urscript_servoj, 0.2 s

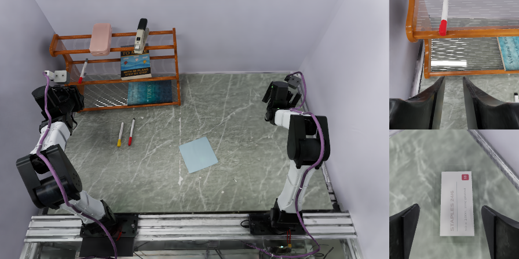R joints -3 118 69 21 27 14, 530 -403 78, 76 -50 -42, -55 -84 0, 83. L joints 25 94 61 12 21 9, 462 456 194, 94 4 -33, 4 -100 -1, 28. Camera -135 4 952, 50 -1 -86, -1 -100 1
servoj([-0.0513, 2.0672, 1.1982, 0.3691, 0.4688, 0.2458]) # right
rq_move(23) # right
servoj([0.4402, 1.6431, 1.0667, 0.2064, 0.3656, 0.1559]) # left
rq_move(178) # left

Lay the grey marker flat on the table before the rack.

rq_move(22) # right
servoj([0.4660, 1.7754, 1.2411, 0.1346, 0.4193, 0.1813]) # left
rq_move(176) # left
